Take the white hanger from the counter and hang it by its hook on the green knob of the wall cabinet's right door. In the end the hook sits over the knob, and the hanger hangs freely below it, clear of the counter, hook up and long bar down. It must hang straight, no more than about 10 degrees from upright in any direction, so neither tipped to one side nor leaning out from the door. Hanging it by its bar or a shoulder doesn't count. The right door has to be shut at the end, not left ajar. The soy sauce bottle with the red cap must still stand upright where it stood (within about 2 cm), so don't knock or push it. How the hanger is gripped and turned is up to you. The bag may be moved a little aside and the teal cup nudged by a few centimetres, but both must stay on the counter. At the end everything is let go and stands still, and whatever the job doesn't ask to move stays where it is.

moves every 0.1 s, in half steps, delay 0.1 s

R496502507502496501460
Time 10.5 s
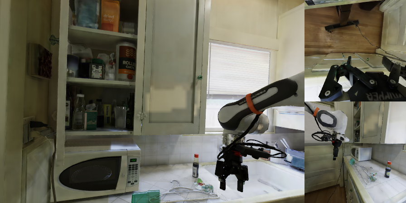C502 R582594394487595472407478470083e623487305

R493506518503490500460
R484514541507478501460
R475522565510466500464
R464530597514450501474
R457540622516438500483
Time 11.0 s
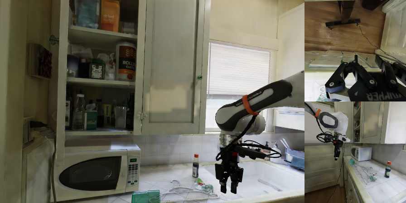C502 R579596398488596474411478461045e621488309

R452546641518428500493
R448552652520424498500
R447552656521422496500
R446552657521420496500
R446550657523420498500
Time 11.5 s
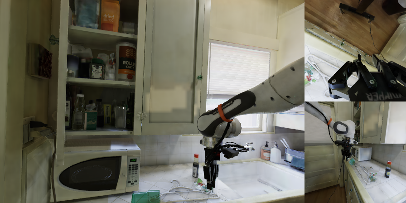C502 R570604420495598483436484425033e609492326

R445548659521420499500
R445546659521420499500
R446546660521420499500
R449548657521424499500
R451550654520428501500
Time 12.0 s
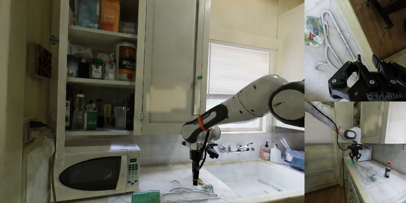C502 R561612442500600494476494403033e599502341

R456554642517438501500
R458556634516446500500
R466552614513458500500
R470548597510468500500
R478534575507478501500
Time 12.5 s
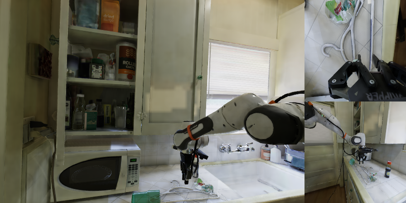C502 R552623465499600504514504401033e593517356

R485522560507484501500
R490508544507490501500
R495500532506492499500
R495494525504494501500
R496494520504494501500
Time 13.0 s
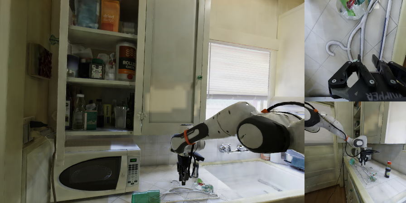C502 R550628471499600506521506402033e591524361

R499494517
R499496517
R500498516
R500500510
R499500507
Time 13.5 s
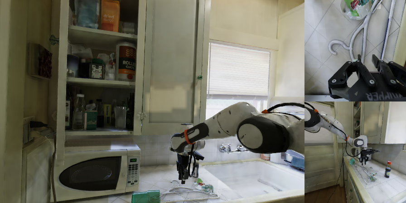C502 R550627473499600507522507403033e592525361

hold
hold
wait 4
R504508495498502499500
R505518494498504499500
R510540490496508499500
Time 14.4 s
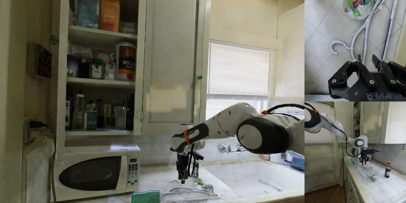C502 R550627474498600508523508403033e592526362

R517558488494512498500
R516570490496514499500
R515572491497512500500
R508562494497510500500
R504550493499508502500
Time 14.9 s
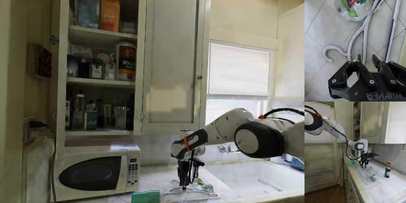C502 R552638473500600505521505402033e591529364

R499532494499508502500
R498520496500508503500
R495508496500508503467
R495502496500508503467
R497500495499508502471
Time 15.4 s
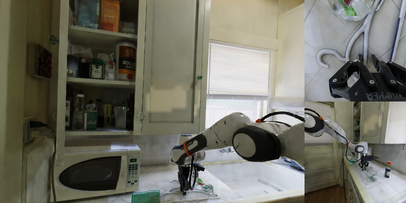C502 R553644473500600505520505402024e591532366

R497500495499506502481
R497500495499506502491
R497500495499506502494
R497500495499506502494
R497500495499504502494
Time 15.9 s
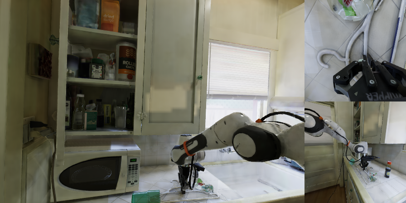C502 R553644473500600505519505402006e591532366

R497500495
R497500495
R498500493
R499500494
R499500494
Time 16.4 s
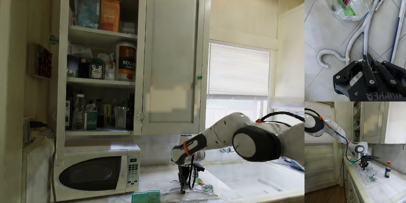C502 R553644473500600505517505402006e591532366

R499500494
R499500494
R501500496
R501500496
R504500495
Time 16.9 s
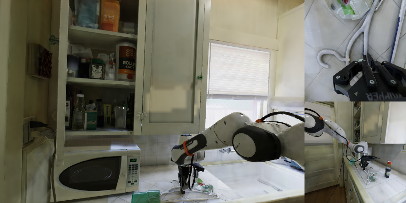C502 R552644473499600505517505402006e591532366

R504500495
R504500495
R504500495
R504500498
R504500498
R504500501
R504500501
R504500501
R504500501
R503494503
R503486503
R502460504504500501494
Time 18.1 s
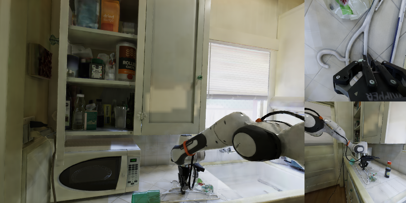C502 R552644472500600504517504402006e591532365

R500432503509500502494
R499390504516500503494
R496356505522500505494
R501334493530500504494
R510326482536502504494
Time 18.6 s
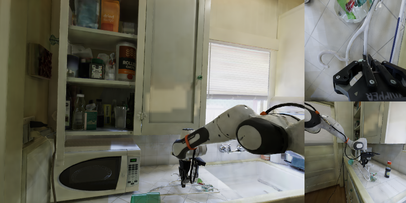C502 R553634473498600509517509402006e592525362

R526326459546504504494
R537328440553508505494
R546332419559510507494
R550332401562510509494
R548336397562510512494
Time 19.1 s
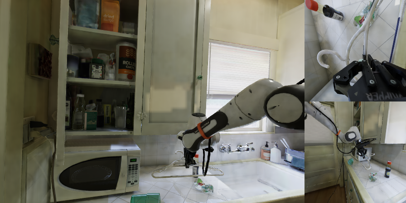C502 R558600470497591542513542410006e599502341

R530378413545506511494
R522388425541504513494
R512410448532502511494
R513386469542500511494
R505402484534498509494
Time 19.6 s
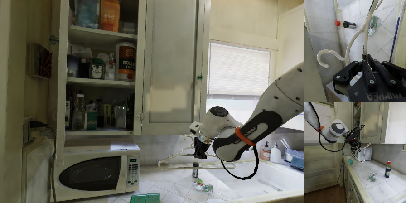C502 R565580457495575566508566425006e614490320

R511378493541498510494
R510396500534498509494
R516366515544496510494
R514350524549492509494
R510364529543492507494
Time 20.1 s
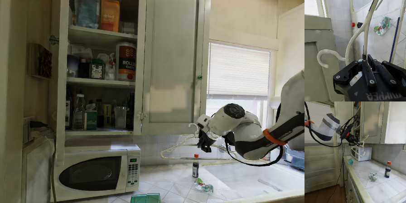C502 R568564454490559580506581441006e621488311

R508354538545492508494
R502378538537494505494
R500366544542492506494
R500382541536492506494
R502358545543490507494
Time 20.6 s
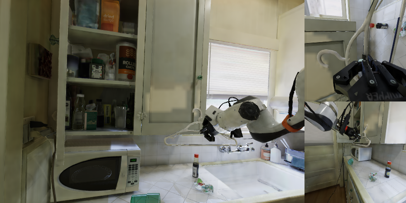C502 R571545457485539591505592462006e625487307

R498378540536492506494
R503346544545490508494
R504334545551490508494
R506320546555488509494
R502342538546490510494
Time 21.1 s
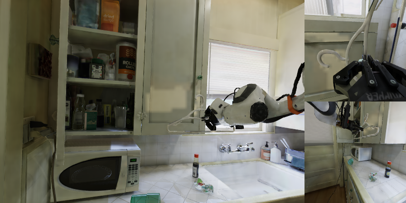C502 R574527462478517596504599483006e629488307

R499368530538492508494e544508513
R494404521526494506494e533506514
R490428515519496502494
R493440512516498500494
R494442511515498497494
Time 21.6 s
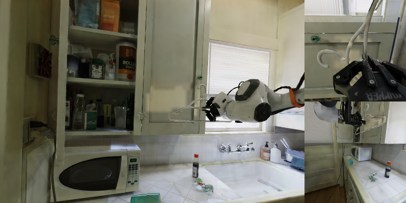C502 R575514465475503597499600497006e635489308

R494444511514498496494
R494446511514498496494
R495452509511498499494
R496468507508500499494
R499484504
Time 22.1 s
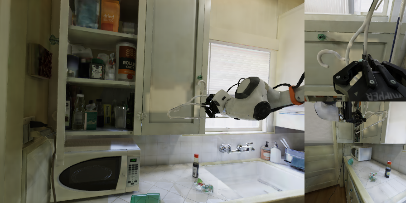C502 R574509466474499597500600501006e636489308

hold
R499504502
R499504502
R499504502
R499504502
R499504502
R499504502
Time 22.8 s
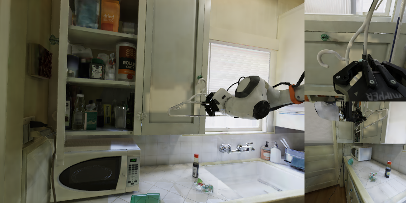C502 R574507466474497597500600503006e636489308

R499504502
R499504502
R499504502
hold
hold
hold
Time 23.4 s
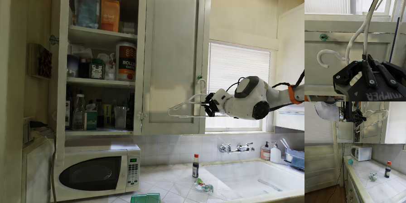C502 R574507467474497597500600503006e635489309

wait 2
R505494504
R510492510
R521480525
R530470540
R538460554
R543454561498498493494
R541452564498496493494
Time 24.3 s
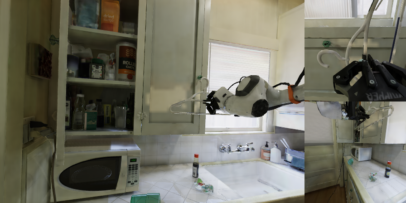C502 R578504471476495597497600504006e637489312

R539452563498496490494e520522568
R526462557498496490494
R515472548498494493494
R502484535497494495494e523522550
R494494523497494495494
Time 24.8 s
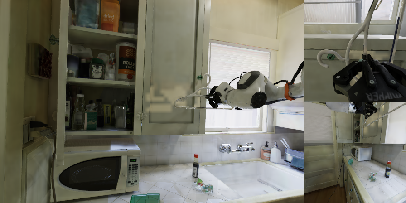C502 R586496484477495597499600505006e638492323

R493500512496494499494
R493504505493494505494
R494504501492494506494
R494504501492496506494
R494504501492496506494
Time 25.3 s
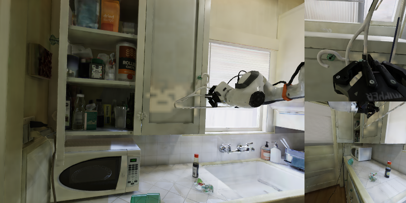C502 R586495487476494597503600507006e639494326

R493504499492496506494
R496504499493496505494
R497502500496498505494
hold
hold
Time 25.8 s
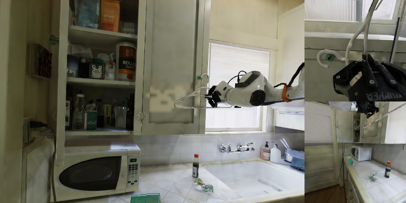C502 R585496487475497597501600504006e641495327

hold
hold
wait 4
R496494499
R492488501
R485480506
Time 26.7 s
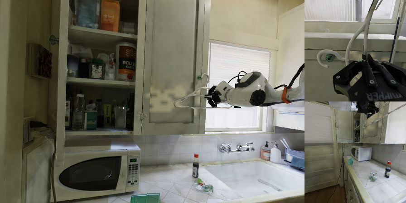C502 R585496487474497597500600503006e642495328

R480474509501504498494e482498509
R479476516e486504517
R482482522
R489492532
R492496538
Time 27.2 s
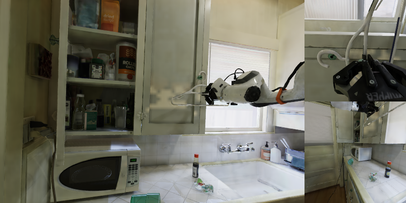C502 R581492489475497597500600504006e640496331

R493496541
R493496541
R495496532e512522536
R497504526e520522532
R499510523
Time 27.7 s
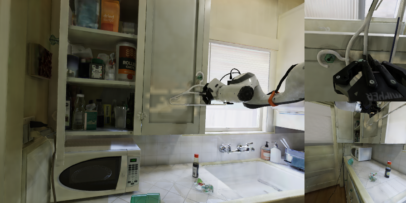C502 R579491495476497597501600504006e638498336

R504510521
R504512517
R504512514
R504514511
R504510508
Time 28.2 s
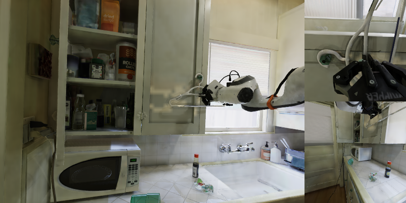C502 R579494496475498597501600503006e640500339

R501512506
R499514504
R497512503e523510506
R500508503e522510505
R503504503
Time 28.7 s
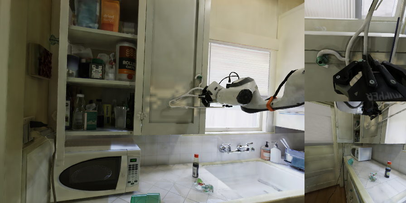C502 R579496497475498597501600502006e641500340

R507502501
R509502502
R507500501
R506502499
R503502500
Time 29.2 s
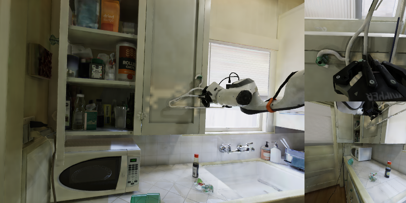C502 R579496497476497597500600503006e642501340

hold
hold
hold
hold
hold
R500500500500500500529
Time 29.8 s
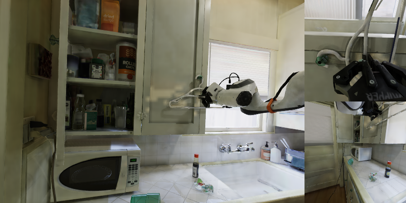C502 R579496497476496597501600504006e643502340

R500500500500500500529
R500500500499500502526
R500500500499500502517
R500500500499500502508
hold
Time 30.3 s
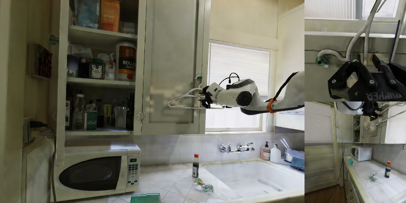C502 R579496497476496597501600504035e643502340

hold
hold
hold
hold
hold
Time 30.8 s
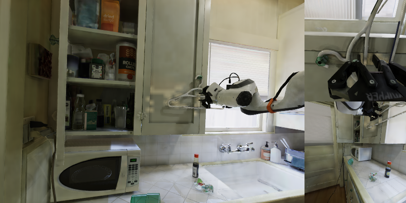C502 R579496497476496597500600504035e644501340

hold
R502500491
R504500483
R510500459
R516500436
R524504411e537470411
R528510396501502493500e547472399
R528516396501502493500
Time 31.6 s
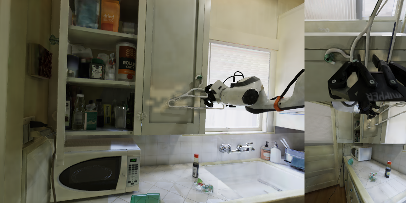C502 R582494489475496597497600504035e647499333

R526520405501504493500
R518516427
R513512443e546508453
R506506464e543512473
R505504475
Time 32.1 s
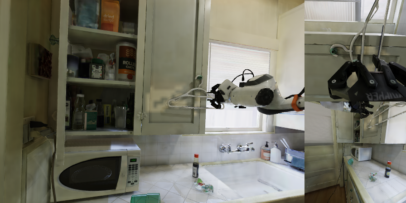C502 R585496476476497597500600503035e652496319

R504502483
R504500485
R505498488
R502496488
R503498490
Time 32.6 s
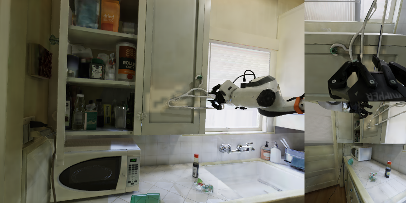C502 R585496474476497597500600503035e655497318

R504500493
R503500497
hold
hold
hold
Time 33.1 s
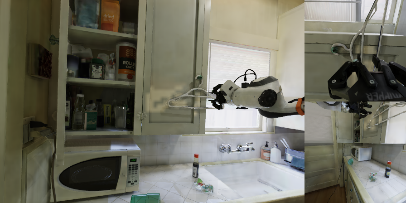C502 R586496473476496597501600504035e657498318

hold
hold
hold
hold
hold
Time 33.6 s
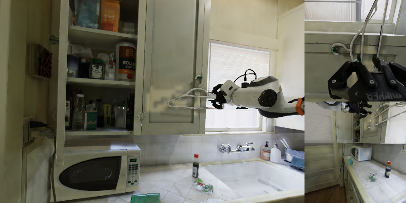C502 R586496473476496597501600504035e657498318

hold
hold
hold
hold
hold
